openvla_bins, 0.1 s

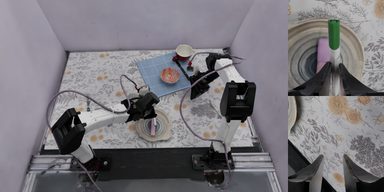R 263 1 963, -55 50 67, 69 -18 70, 25. L 46 89 936, 31 -7 95, 92 -21 -32, 11. Camera 943, -3 -52 -86

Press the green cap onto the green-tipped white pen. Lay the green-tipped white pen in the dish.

138 128 129 131 137 127 71 125 131 127 123 124 135 0
